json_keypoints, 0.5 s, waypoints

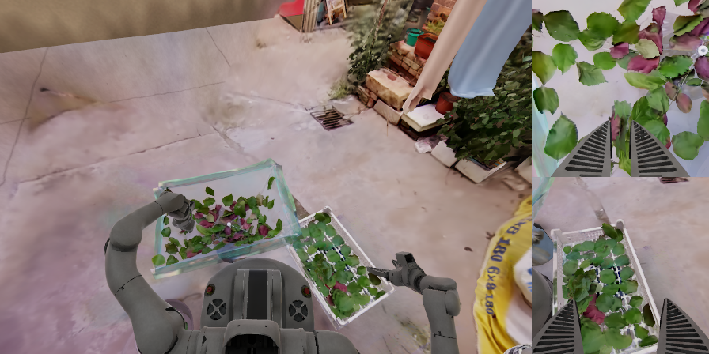R 344 -560 584, 56 14 -82, 24 -97 0, 119. L 576 388 477, 20 17 -97, -22 -95 -21, 27. Camera -68 -20 1695, 64 -1 -77, 0 -100 1
{"right": {"points": [277.3, -577.3, 681.8, 327.2, -492.8, 584.0, 361.1, -627.3, 583.4]}, "left": {"points": [552.7, 368.3, 592.7, 571.1, 365.7, 471.9, 581.4, 410.5, 481.6]}}

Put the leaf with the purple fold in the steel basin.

{"right": {"points": [277.3, -577.3, 681.8, 327.2, -492.8, 584.0, 361.1, -627.2, 583.3]}, "left": {"points": [441.1, 342.8, 663.4, 442.0, 332.5, 541.7, 455.6, 375.1, 546.5]}}
